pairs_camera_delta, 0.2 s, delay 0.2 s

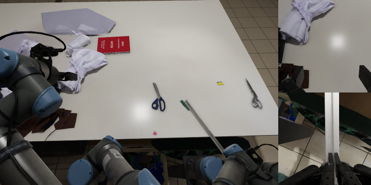R 553 417 821, -7 33 94, 89 -41 21, 4. L -332 -61 649, 1 3 100, 100 -2 0, 88. Camera 949, 0 -49 -87

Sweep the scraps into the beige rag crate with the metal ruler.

R: position x=-16 y=+7 z=-3 rotation rx=-0.3 ry=-2.4 rz=-4.6 grip=-4 | L: position x=+0 y=+0 z=+0
